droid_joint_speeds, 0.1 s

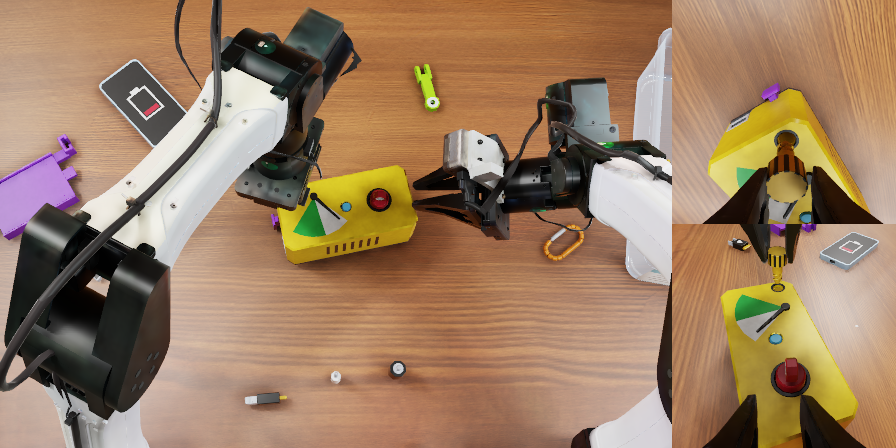R joints 3 101 53 -26 -63 -73, 312 -79 114, 8 90 -42, 100 -8 0, 20. L joints -29 112 92 -70 -1 -100, 324 77 112, 0 2 -100, 95 -31 -1, 18. Camera 19 35 906, 31 -2 -95, -1 -100 1

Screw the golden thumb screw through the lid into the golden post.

[0.00, 0.00, -0.03, 0.00, 0.00, -0.01, 0.79, -0.01, -0.06, -0.08, 0.13, 0.03, 0.00, 1.00]
